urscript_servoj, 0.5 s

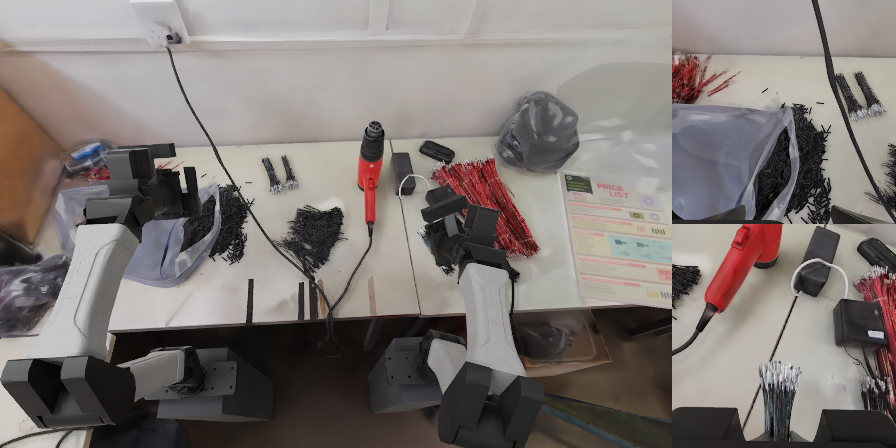R joints -18 57 38 -33 -20 -32, 247 -313 105, 65 15 -74, 32 -94 10, 15. L joints 0 72 69 -42 0 -1, 331 270 216, 71 0 -70, 1 -100 1, 74. Camera -109 -43 877, 50 -3 -87, -6 -100 1
servoj([-0.3079, 1.0033, 0.6685, -0.5776, -0.3418, -0.5604]) # right
rq_move(203) # right
servoj([-0.0003, 1.2605, 1.2103, -0.7264, 0.0028, -0.0181]) # left
rq_move(0) # left

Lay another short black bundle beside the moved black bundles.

servoj([0.0491, 1.0943, 0.7118, -0.4651, -0.1442, -0.2339]) # right
rq_move(255) # right
